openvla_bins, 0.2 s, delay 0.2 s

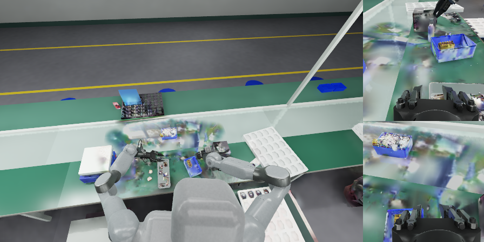R 138 256 1327, -22 5 97, 94 -27 22, 39. L -149 307 1370, 82 28 50, 11 77 -62, 44. Camera 1332, 2 -62 -78

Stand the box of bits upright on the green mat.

116 143 137 128 128 128 114 128 128 128 128 128 128 126
